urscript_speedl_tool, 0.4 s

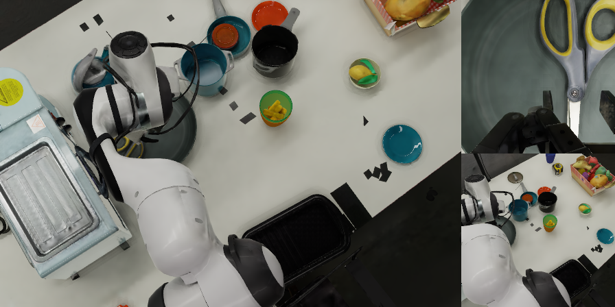R -206 1227 373, -6 99 -13, -82 3 58, 47. Camera 1281, 0 97 23, 100 0 0

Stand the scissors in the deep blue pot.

speedl(in_tool([0.001, 0.001, 0.058, 0.01, 0.01, 0.01]), a=5)
rq_move(115)
